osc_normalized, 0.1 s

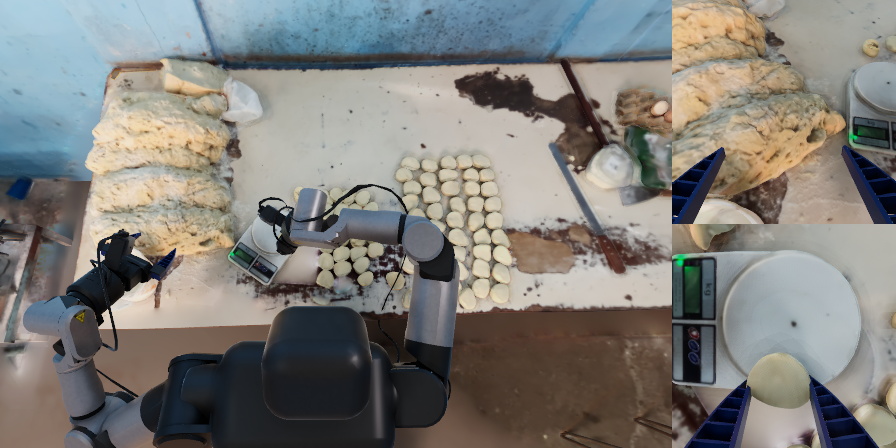R 387 77 69, 13 29 -95, 85 -53 -4, 48. L 338 409 186, 74 -31 -60, -39 -92 -1, 102. Camera 67 -46 1144, 33 -2 -95, -1 -100 2

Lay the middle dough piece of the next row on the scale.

[0.050, 0.051, 0.018, 0.003, -0.026, 0.007, 0.11, 0.000, 0.000, 0.000, 0.000, 0.000, 0.000, -1.00]
